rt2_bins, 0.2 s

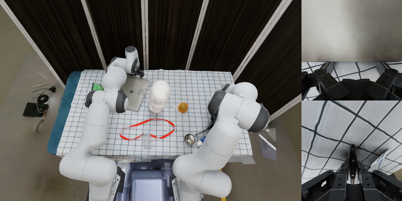R 376 -443 30, -41 40 -82, -82 -55 14, 15. L 794 144 10, 8 -4 -100, 25 97 -1, 85. Camera -116 -35 1184, 50 3 -86, 6 -100 0

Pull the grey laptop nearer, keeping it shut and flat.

0 128 128 128 128 128 128 255 106 127 126 131 139 131 0
